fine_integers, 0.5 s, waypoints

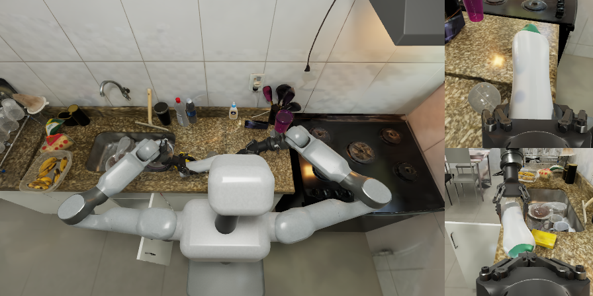R 378 -53 282, -1 85 -53, 100 3 2, 0. L 343 156 195, 7 -70 -71, -98 -17 7, 74. Camera -162 -4 1275, 50 2 -87, 2 -100 -1
37757,-5271,28188,-15712,-16451,-8975,0,34325,15630,19505,19348,-15734,7275,7401

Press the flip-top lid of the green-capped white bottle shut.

38222,-20154,33232,-17858,-12729,-11668,0,34323,15632,19505,19351,-15745,7282,3340
